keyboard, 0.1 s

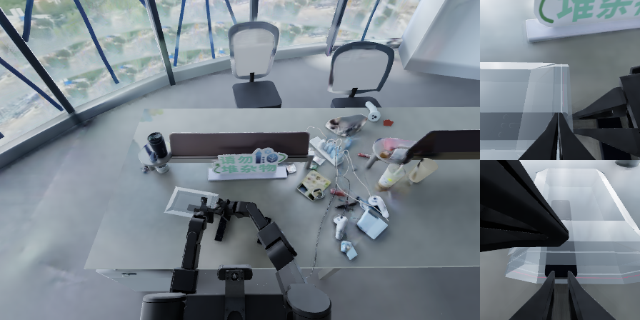R -138 1175 569, -85 49 18, 20 0 98, 13. L -166 1132 567, 20 57 80, 98 -4 -21, 1. Camera 1211, 0 79 62, 100 0 0

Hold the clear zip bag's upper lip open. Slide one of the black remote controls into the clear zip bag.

R> a2 L> x1
